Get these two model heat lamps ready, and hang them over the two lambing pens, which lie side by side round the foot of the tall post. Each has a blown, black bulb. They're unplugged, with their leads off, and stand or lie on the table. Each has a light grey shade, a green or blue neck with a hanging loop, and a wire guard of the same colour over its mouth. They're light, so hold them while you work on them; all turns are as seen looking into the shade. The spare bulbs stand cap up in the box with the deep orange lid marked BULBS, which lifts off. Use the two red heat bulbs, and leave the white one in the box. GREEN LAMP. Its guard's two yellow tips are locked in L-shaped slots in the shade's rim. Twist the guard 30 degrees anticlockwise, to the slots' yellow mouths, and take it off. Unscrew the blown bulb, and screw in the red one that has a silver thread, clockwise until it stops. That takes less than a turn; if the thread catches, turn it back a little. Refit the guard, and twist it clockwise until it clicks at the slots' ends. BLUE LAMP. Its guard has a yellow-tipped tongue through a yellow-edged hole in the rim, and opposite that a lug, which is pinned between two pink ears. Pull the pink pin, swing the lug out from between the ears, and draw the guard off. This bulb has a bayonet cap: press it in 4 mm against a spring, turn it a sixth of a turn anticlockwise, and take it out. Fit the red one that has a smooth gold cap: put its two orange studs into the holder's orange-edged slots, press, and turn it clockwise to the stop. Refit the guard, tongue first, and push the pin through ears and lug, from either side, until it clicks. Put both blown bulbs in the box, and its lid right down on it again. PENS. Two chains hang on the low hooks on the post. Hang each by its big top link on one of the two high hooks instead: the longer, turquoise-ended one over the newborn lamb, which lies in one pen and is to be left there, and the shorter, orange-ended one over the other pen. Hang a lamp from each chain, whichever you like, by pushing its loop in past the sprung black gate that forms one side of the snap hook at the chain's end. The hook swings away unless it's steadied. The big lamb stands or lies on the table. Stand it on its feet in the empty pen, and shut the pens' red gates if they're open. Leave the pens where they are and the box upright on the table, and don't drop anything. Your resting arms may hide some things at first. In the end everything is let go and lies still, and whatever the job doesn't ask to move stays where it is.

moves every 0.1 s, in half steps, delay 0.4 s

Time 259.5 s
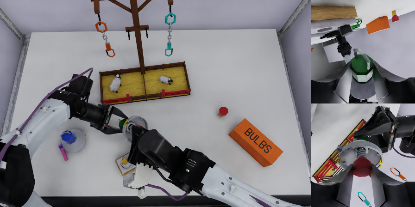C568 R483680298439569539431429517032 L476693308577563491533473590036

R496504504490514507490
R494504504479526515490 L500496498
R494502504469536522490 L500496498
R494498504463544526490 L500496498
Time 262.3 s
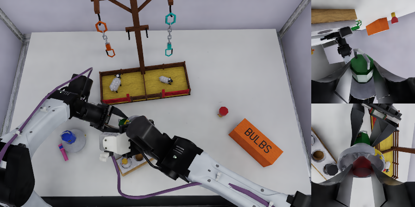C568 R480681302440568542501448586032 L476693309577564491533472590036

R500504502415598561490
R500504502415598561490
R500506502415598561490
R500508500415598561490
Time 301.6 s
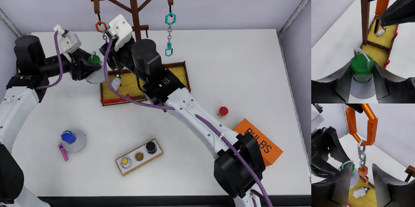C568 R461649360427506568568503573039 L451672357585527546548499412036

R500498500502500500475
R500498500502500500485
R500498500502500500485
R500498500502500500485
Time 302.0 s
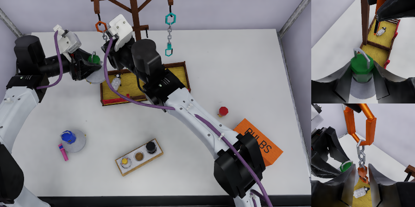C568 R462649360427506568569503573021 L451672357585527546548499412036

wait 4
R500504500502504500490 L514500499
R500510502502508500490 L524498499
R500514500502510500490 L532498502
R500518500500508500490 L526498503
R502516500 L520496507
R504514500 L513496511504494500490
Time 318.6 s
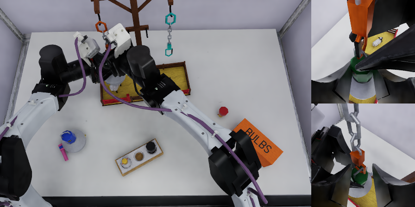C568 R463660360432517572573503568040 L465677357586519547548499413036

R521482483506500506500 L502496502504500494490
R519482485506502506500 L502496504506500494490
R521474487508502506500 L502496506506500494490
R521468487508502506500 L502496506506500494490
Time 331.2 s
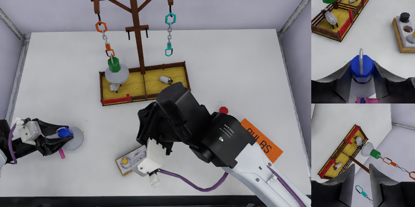C568 R490650299431571516437431536028 L427693304588516544546494411036

L543502490376492489490
L543500490378490493490
L541498490378486499490
L541498490376486503490
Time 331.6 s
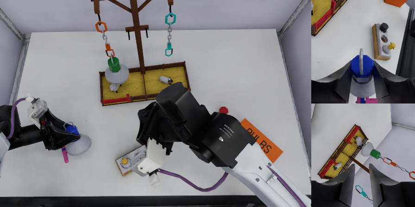C568 R490650299431571516437431536028 L435692302592524531539448424036

L541498490377484509490
L543498490377482513490
L543498488377480519490
L543496488376480525490
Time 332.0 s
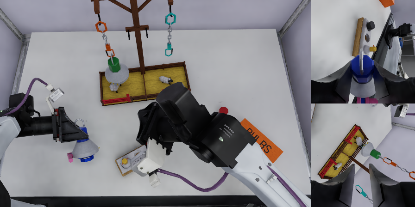C568 R490650299431571516437431536028 L442692301593534516538415464036

R467522510496498500500 L543496490378478531490
R435546519494496498500 L543496490380478536490
R413564525492496496500 L543496488381476544490
R400578527492496496500 L543496488383474550490
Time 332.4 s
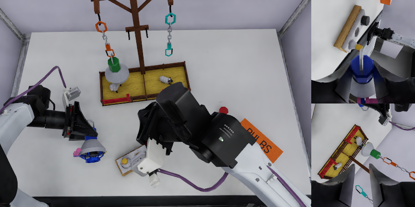C568 R490650299431571516437431536028 L449693300590543499543411515036

R415562525 L541496486387474556490
R429538522 L541494484389474560490
R453516517504500504500 L525494485415480547490
R467512512 L511492487442486533490
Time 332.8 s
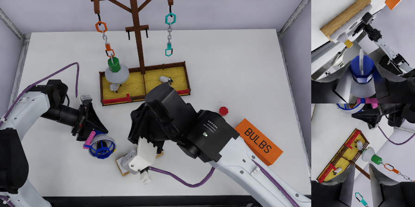C568 R483657300432573512435433537028 L457693301584551481551437559036

R481512509 L497490488465490522490
R486508507 L494488492479494515490
R486506505 L494488496485496511490
R486506505 L494488496490498507490
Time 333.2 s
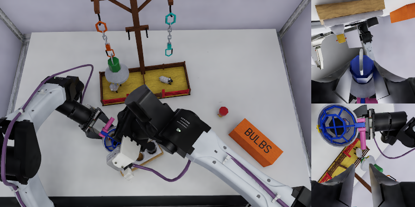C568 R474663302432572511435433537028 L464694301575556465554480582036

R486504503 L496490496492500506490
R490498501 L496492496494500504490
R494494502 L496496496
R498492502
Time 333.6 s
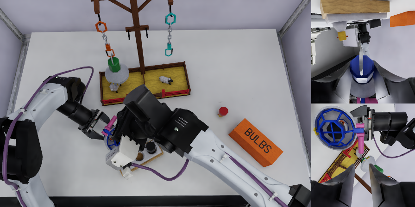C568 R474664303432573511435434537028 L464694300573557462552490585036

R500496500
hold
hold
hold
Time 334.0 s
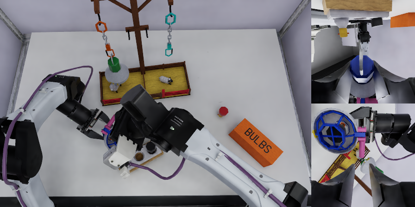C568 R472665303432573511435434537028 L464693300571558460552494585036

R494508500500502504505
R488516501500502506505
R482526503502504508500
R482536499500504508500
R488528499500502506500
R494512500
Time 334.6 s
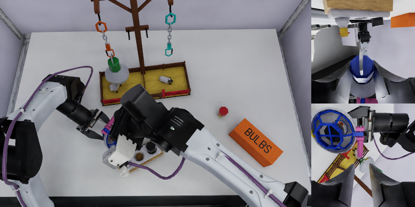C568 R471664304431572512436433537031 L464693299571558460552495585036

hold
R496512500
R494518498
R492524498
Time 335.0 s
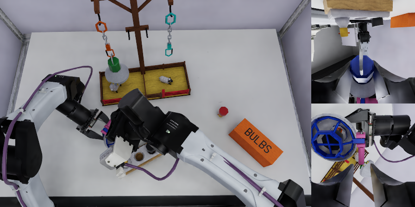C568 R469668304429570513438431538033 L464693299571558460552495585036

R490530497
R490536499
R490542501496500496500
R494538500496502496500
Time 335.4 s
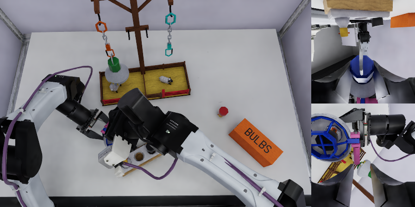C568 R467666304428568514440429537033 L464693299571558460552495585036

R498532498496502496500
R502528496496500496500
R504526496496500494500
R504526498496500494500
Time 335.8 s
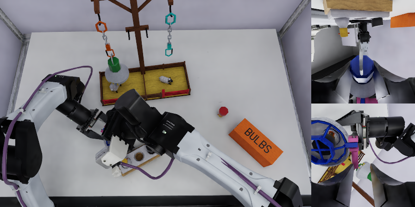C568 R465668305427567514441428536033 L464693300571558460552494585036

R504526496496500494500
R504526496496500496500
R504520496
R502510498
hold
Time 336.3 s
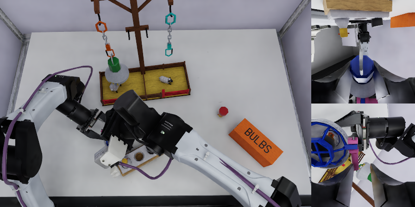C568 R465668305427567514441428537033 L464693300571558460552494585036

hold
R500498500500500500467
R500498500500500500467
R500498500500500500480
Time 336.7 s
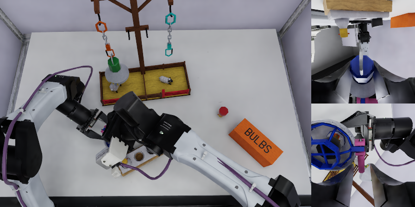C568 R465672305429569513439430538033 L464693300571558460552494585036

R500498500500500500490
R500498500500500500490
R500498500500500500489
hold
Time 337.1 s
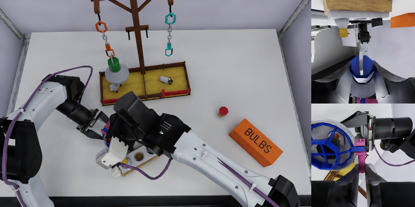C568 R465672305429569513439430538011 L464693300571558460552494585036

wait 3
R509498513
R519498525
R526496537
R528496542
R526494539
R528494542
R524492535
R520492529
R517492523
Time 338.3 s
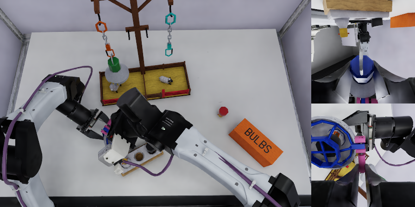C568 R467672306428568511440430539011 L464693300571558460552494585036

R513488521
R511484521
R511484519
R507486514
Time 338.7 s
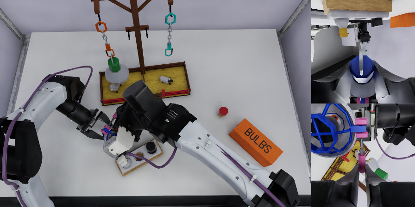C568 R470673311429569513440431540011 L464693300572558460552494585036

R506488508
R502486504
R502486504
R502484506
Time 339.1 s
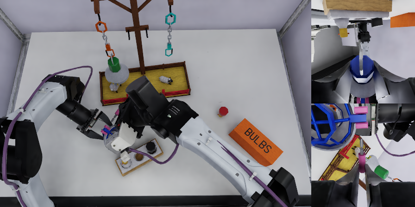C568 R472672314430570514439431540011 L464693300572558460552494585036

R502484506
R502486506
R502494502
hold
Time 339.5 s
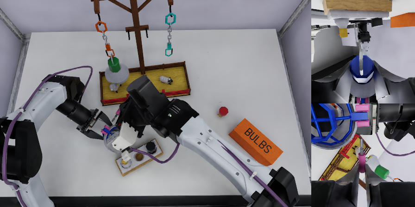C568 R472673314430570513439431540011 L464693300572558460552494585036

hold
hold
hold
hold
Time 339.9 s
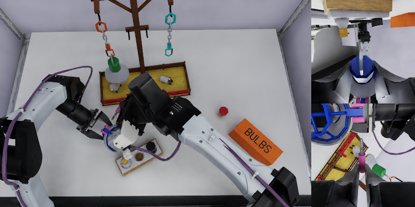C568 R472671315429569513439430538011 L464693300571558460552494585036

R523476485
R546452470
R570456458492506494490
R589458449490512491490
R587474449489514487490
R589514449481518481490
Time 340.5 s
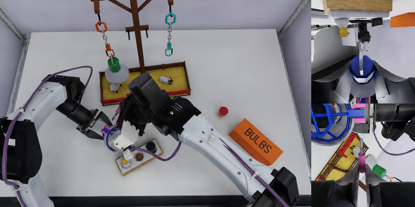C568 R473671314429570512439431538011 L464693300571558460552494585036

R591546455475522475490
R596564457473526473490
R598566459473528473490
R596558457475528473490
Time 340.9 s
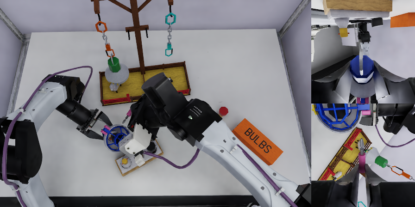C568 R482664309431571513438433541011 L464693300571558460552494585036

R594552459477526475490
R592556459477526475490
R592562459477526475490
R590564459479526475490
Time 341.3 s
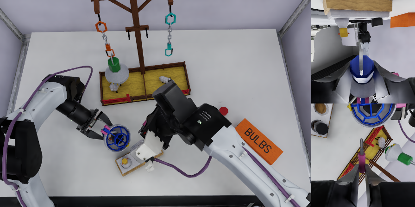C568 R494672303441580508435446554011 L464693300571558460552494585036

R588564459479524475490
R588564461479524475490
R586564461479524477490
R584568460481524477490
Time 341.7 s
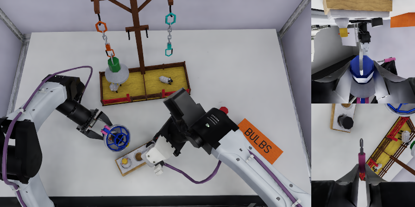C568 R505680299450587505436460565011 L464693300571558460552494585036

R582570458481522477490
R580566460481520477490
R578566464483520477490
R576568466483520477490
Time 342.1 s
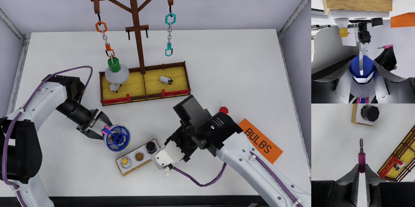C568 R516690294459591500439473575011 L464693300571558460552494585036

R576572464483518477490
R566572470485516481490
R555568475489514483490
R545564480491512485490
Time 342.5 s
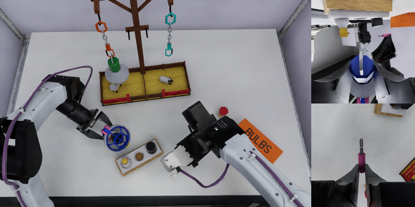C568 R525699290466594494443485581011 L464693300571558460552494585036

R539558482493508486490
R531552488495508488490
R523544489497506490490
R519540491496504492490
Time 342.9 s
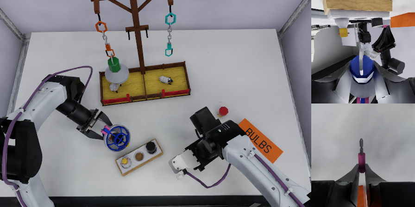C568 R534710286473596489449496586011 L464693300571558460552494585036

R517536491496504492490
R519534489496504492490
R519532487496504492490
R519532487496504492490
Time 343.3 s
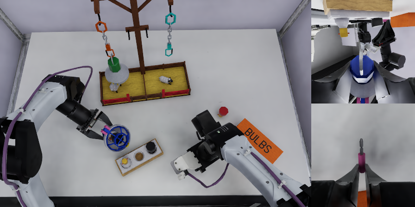C568 R536716285475596487450498587011 L464693300571558460552494585036

R519530487496504492490
R519524485496504492490
R519518485496504492490
R519514485494504492490
